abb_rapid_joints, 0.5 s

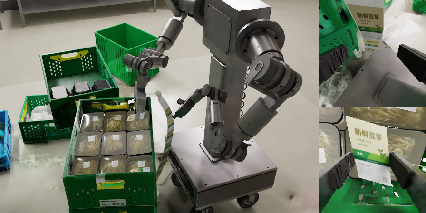R joints 144 -105 -111 -52 -5 109 51, 447 -31 783, 14 -7 -99, -21 -98 4, 54. L joints 60 85 1 -103 -6 75 -62, 201 -44 735, 23 -57 -79, -80 -57 18, 76. Camera 869 1471 1905, -28 -77 -56, -94 34 0
T_ROB_R: MoveAbsJ [144.5,-104.8,-111.3,-52.5,-4.9,108.9,51.2], vmax, fine, tool0;
T_ROB_R: g_MoveTo 53.5;
T_ROB_L: MoveAbsJ [60.1,85.1,0.5,-102.7,-6.4,75.2,-61.6], vmax, fine, tool0;
T_ROB_L: g_MoveTo 76.3;

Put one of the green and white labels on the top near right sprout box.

T_ROB_R: MoveAbsJ [143.0,-104.4,-111.9,-53.2,-4.6,107.6,51.7], vmax, fine, tool0;
T_ROB_R: g_MoveTo 47.4;
T_ROB_L: g_MoveTo 75.8;
